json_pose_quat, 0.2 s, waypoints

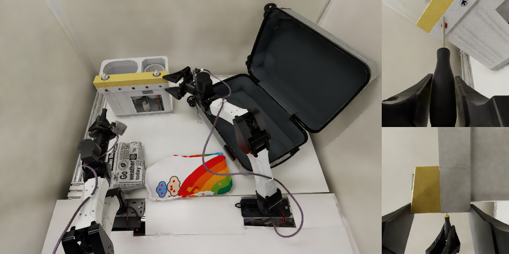R 498 111 251, 57 82 -4, -4 -2 -100, 70. L 305 368 240, 100 0 6, 4 -65 -76, 27. Camera -174 -17 949, 53 2 -85, 1 -100 -2
{"right": {"position": [0.498, 0.111, 0.251], "rotation": [0.665, -0.686, 0.221, -0.198], "gripper": 0.070}, "left": {"position": [0.305, 0.368, 0.240], "rotation": [0.305, -0.621, 0.289, -0.661], "gripper": 0.027}}

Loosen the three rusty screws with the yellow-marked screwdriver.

{"right": {"position": [0.501, 0.108, 0.252], "rotation": [0.669, -0.680, 0.219, -0.205], "gripper": 0.029}, "left": {"position": [0.308, 0.380, 0.231], "rotation": [0.473, -0.543, 0.435, -0.540], "gripper": 0.000}}
